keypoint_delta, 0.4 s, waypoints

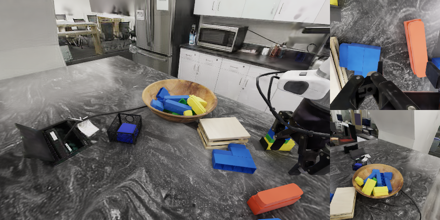R 305 291 218, 2 100 2, 0 2 -100, 66. Camera 428, 2 58 81, 100 -4 0

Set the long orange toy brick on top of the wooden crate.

R508517476479500501507499494
